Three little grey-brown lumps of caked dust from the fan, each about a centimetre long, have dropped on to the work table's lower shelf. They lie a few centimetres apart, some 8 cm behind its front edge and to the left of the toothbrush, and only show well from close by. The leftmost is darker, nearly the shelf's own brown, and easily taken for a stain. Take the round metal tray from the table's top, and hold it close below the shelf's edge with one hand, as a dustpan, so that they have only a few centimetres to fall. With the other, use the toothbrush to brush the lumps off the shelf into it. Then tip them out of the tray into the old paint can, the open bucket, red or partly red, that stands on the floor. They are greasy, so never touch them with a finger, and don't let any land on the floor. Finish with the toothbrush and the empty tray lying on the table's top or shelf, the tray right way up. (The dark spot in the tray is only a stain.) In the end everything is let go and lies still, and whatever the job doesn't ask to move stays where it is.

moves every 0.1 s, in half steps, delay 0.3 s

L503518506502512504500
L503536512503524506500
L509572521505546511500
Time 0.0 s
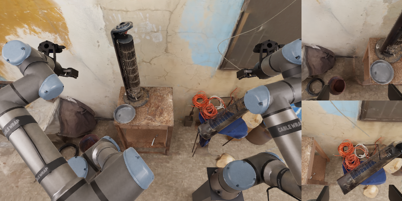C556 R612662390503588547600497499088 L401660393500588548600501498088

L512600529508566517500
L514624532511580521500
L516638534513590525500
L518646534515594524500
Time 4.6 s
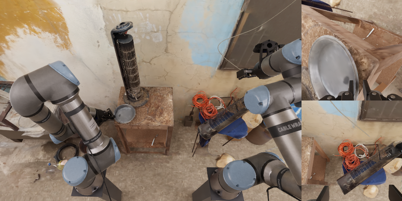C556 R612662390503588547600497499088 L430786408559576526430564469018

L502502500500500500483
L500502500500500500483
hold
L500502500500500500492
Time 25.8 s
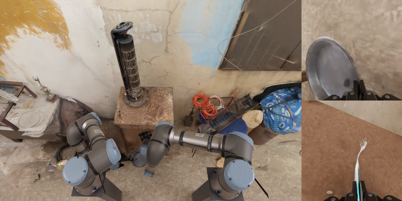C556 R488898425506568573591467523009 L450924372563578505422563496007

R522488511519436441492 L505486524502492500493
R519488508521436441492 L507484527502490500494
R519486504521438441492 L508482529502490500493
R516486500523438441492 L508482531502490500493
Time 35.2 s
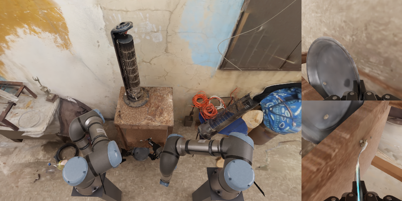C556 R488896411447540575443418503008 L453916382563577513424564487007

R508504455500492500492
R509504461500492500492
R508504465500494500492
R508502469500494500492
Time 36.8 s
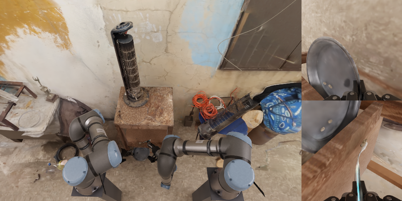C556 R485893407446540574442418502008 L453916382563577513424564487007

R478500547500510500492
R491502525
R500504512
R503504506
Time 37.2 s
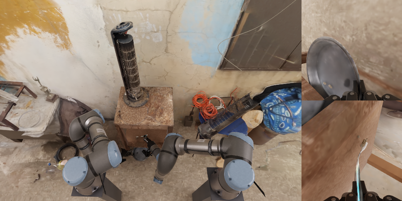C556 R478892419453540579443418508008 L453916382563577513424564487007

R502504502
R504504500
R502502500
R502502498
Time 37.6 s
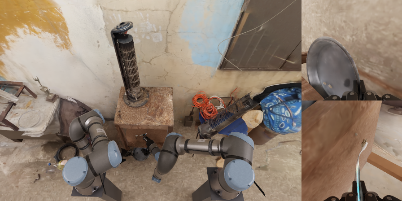C556 R477892422454540580443418508008 L453916382563577513424564487007

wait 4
R500506498
R498514498
R498518500
R498520500
R498516500
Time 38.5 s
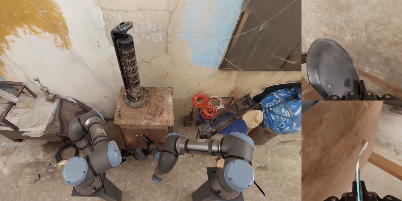C556 R477893421455540580443418509008 L453916382563577513424564487007

R498512500
R499506492
R498504484
R499502474500496500492
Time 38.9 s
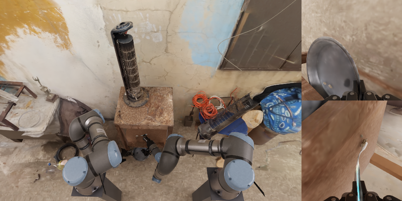C556 R477895421455540580443418509008 L453916382563577513424564487007

R498500468500494500492
R499500464500490500492
R497500462500486500492
R495498462500484500492
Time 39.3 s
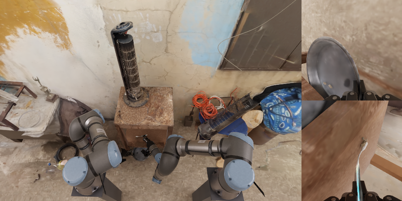C556 R477896420454540579443418508008 L453916382563577513424564487007

R495498462500484500492
R497496462500484500492
R497496462500484500492
R497496462500484500492
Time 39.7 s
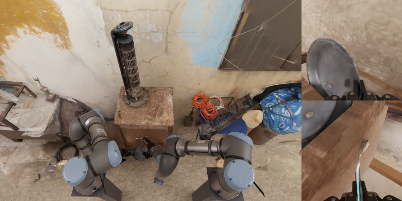C556 R477896415451540577442418506009 L453916382563577513424564487007

R497496462500484502492
R499498462500484502492
R499498462500484502492
R501498462500484500492
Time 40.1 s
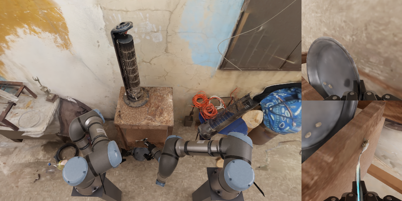C556 R477896411446540574442419502009 L453916382563577513424564487007

R505500463500484500492
R504500467500486500492
R504500471500488500492
R503500473500490500492
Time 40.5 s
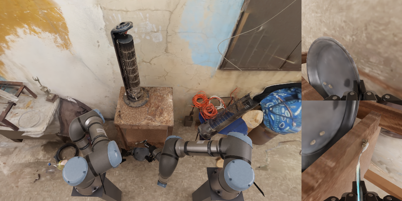C556 R477896406441540570443418498009 L453916382563577513424564487007

R505500475500490500492
R502488484500492500492
R501474492
R499472510
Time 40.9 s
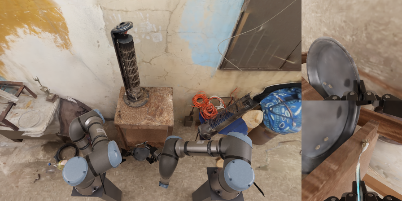C556 R478896402437540567443418495009 L453916382563577513424564487007

R493472527
R495480527
R495488521
R496494515
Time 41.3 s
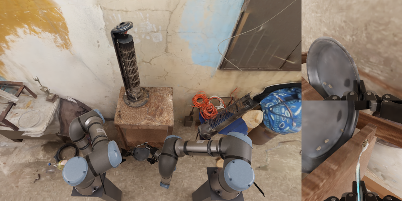C556 R478894401435540565443418494008 L453916382563577513424564487007

R497496508
R497496506
R495496505
R494496503
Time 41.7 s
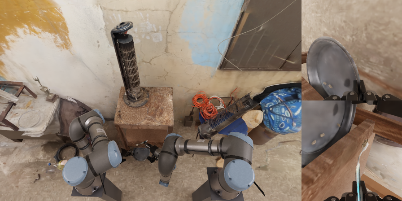C556 R478893403435540565443418494008 L453916382563577513424564487007

R496498502
hold
hold
hold
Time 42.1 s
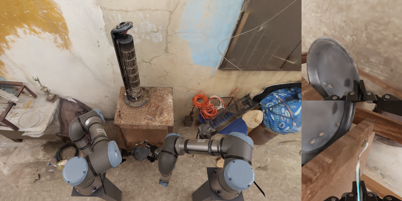C556 R478893404435540565443418494008 L453916382563577513424564487007

hold
R500502502491506505492
R500504504481512510492
R501508508464524521492
R501510512451532528492
R502514516440542536492
R500514516433548541492
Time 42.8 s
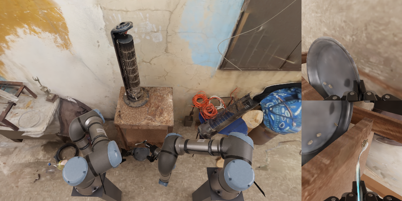C556 R477893404436541565445417497008 L453916382563577513424564487007

R500516516429552543492
R500516516427556543492
R500518514425556546492
R500518512425558546492
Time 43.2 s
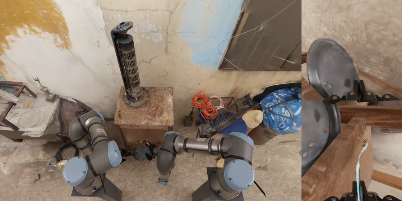C556 R477894406440547564458413525008 L453916382563577513424564487007

R499518510425560546492
R497516510425560546492
R497516508425560544492
R497514508425560544492
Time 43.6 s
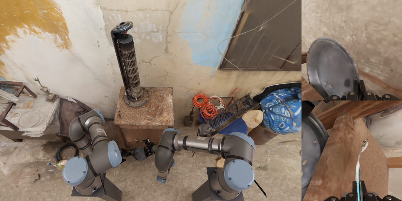C556 R477896408445556562484420558008 L453916382563577513424564487007

R497514506425560544492
R497514504425562542492
R499514504425562542492
R498514502424564540492
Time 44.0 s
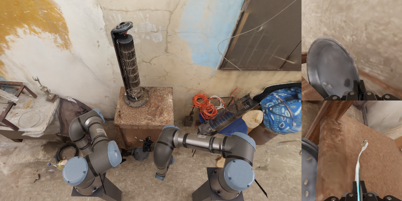C556 R476898409448564556515442580008 L453916382563577513424564487007

R498514502428562537492
R500516502430560535492
R500518500441552528492
R502522500452542522492
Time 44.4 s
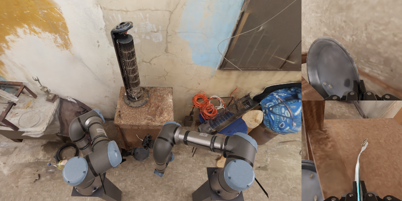C556 R476899410449572548544474586008 L453916382563577513424564487007

R502520500468528514492
R500516500481518508492
R500512500489510505492
R502510498494504503492
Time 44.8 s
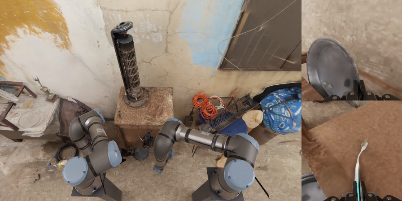C556 R476902410450577539565504576008 L453916382563577513424564487007

R504510498496502500518
R504508498498502500518
R504506498500500500518
R504504498500500500518
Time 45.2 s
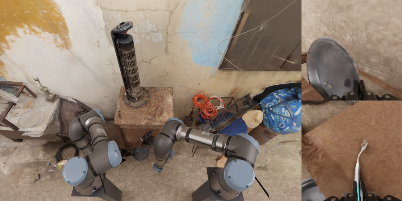C556 R475903410450577538568508573008 L453916382563577513424564487007

R504504498500500500506
hold
hold
hold
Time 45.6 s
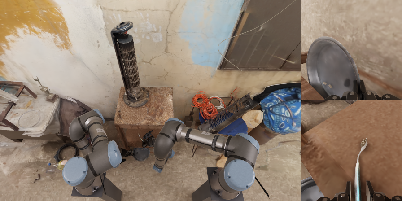C556 R476903410450578538568509573026 L453916382563577513424564487007

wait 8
R506482497 L496504480
R511466493 L491508459
R520440485 L478516440500508500494
R528418478 L469520429500514502494
R537400471 L450524436500522502494
R542388466 L433524446498530502494
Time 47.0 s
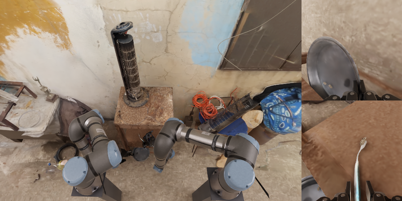C556 R477902409450578538568509573026 L452917381562577513424564487007

R540394469 L410514459498532502494
R537404471 L389504470500534500494
R526430479 L379484471500522500494
R516454486 L379466465502510500494
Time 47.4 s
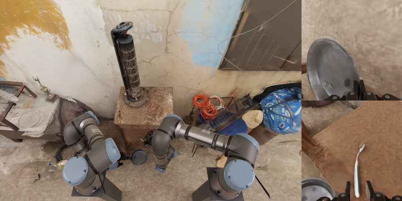C556 R481892406450578538568509573026 L446919373563578508423563493007

R509474493 L380434457502488500494
R504486498 L381408448502468500494
R500494498 L377386451500454500494
L374372457500446500494
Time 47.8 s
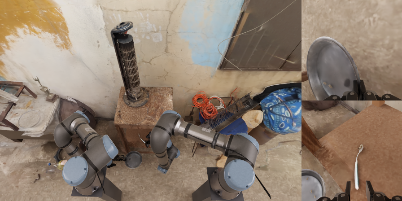C556 R484882404450578538568509573026 L433918370563578502422563501007

L367366470498446500494
L363364481498446498494
L361366497500442500494
L360368511500440500494
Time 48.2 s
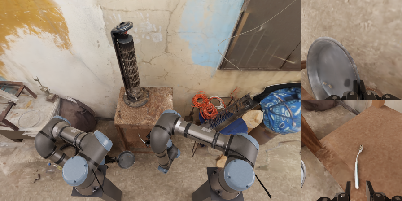C556 R485881403450578538568509573026 L416904364561578514424563486007

L363372531502432502494
L367374549502426502494
L372384552498424500494
R504502500 L375392552494424499494
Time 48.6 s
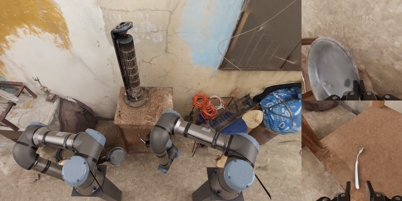C556 R484881403449577538568509573026 L399888364556578528429563468007

R504502500 L379408533483430494494
L381422515472434489494
L383434497460434483494
L381442485449434478494
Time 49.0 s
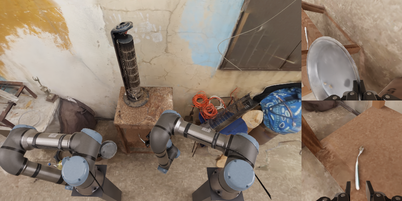C556 R484881403449577538568509573026 L386876369547578541440562449007

L400452486453438476494
L418458492459444475494
L445470499471460481494
L466482500482474488494
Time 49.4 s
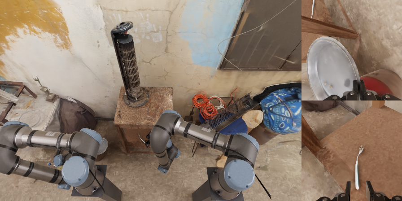C556 R484881403450578538568509573026 L372868370540582541461556427007

L480490502489486495494
L490496501496494499494
L494498501
hold
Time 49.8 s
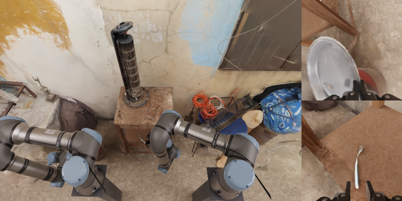C556 R485881403450578538568509573026 L364864369540584538481547414007

hold
hold
hold
hold
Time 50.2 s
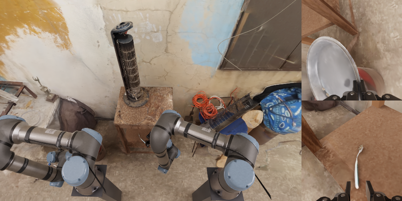C556 R485881403450578538568509573026 L363863369539584537483546413007

hold
L502498502493498495494
L504498503489494491494
L505494511477488481494
L506490517468484472494
L505486526459480463494
L504482530454476455494
L500480534452474452494
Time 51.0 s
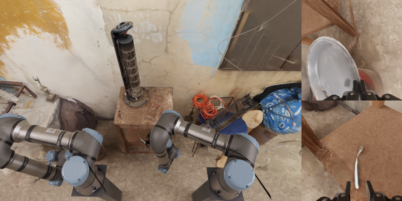C556 R485881403450578538568509573026 L363863370541584534486543411007

L498478534449474450494
L493478537451474448494
L489476538451474446494
L485476538453474445494
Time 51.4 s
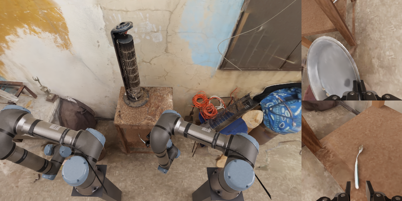C556 R485881403450578538568509573026 L364862373553581524501528404007

L481476539455474443494
L476476537459474443494
L474480537461474442494
L472482536462474440494
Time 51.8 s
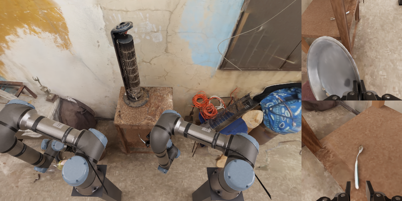C556 R485881403450578538568509573026 L362859378568572515516506401007

L468482534462474440494
L464486533464474440494
L460488531466476440494
L457490528470476441494
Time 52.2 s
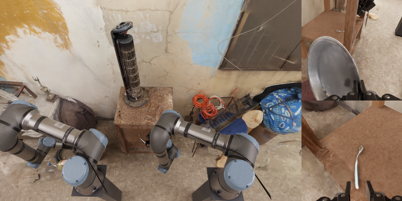C556 R485881403450578538568509573026 L359857382582556513525485404007

L457494526473476443494
L462496521478480452494
L470500516481484460493
L479500509489488473493
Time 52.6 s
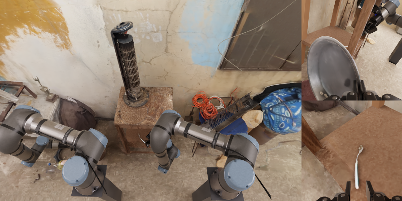C556 R485881403450578538568509573026 L354855386592536515528465411007

L489502505492492483493
L494502503495496491493
L498502500497498494493
hold
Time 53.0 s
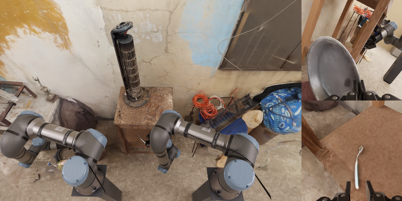C556 R485881403450578538568509573026 L350855388596521519527454416007

hold
hold
hold
hold
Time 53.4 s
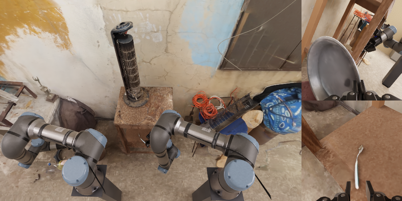C556 R485881403450578538568509573026 L349855389596519520527452417007

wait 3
L504492498503502508493
L508484497508504513493
L519458494516510528493
L529436492523516539493
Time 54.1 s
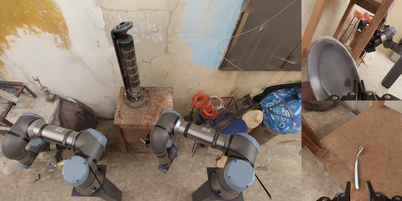C556 R485881403450578538568509573026 L350855388596518520527451417007

L544412495532522546493
L556392499541524551493
L570370509552528548493
L581354520562530543493
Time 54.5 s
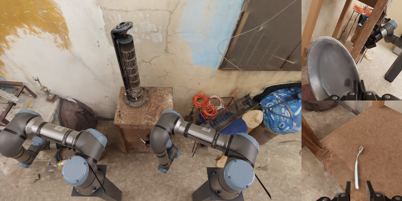C556 R485881403450578538568509573026 L352852388595526519529459414007

L592344527567532540493
L599338532571534537493
L603336531573536537493
L606336529573536539493
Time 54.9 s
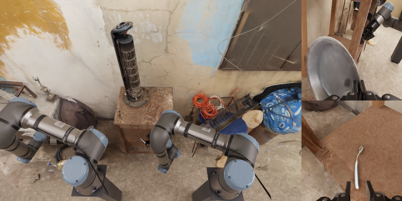C556 R485881403450578538568509573026 L359837388590541516525482405007

L607336531573536539493
L605336531574536541493
L605336535576534541493
L603334537576534541493
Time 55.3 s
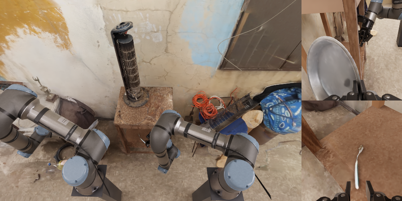C556 R485881403450578538568509573026 L371818392585550517511514402007

L609344533575534539493
L612352526575536539493
L623372513574538541493
L633390503572542541493
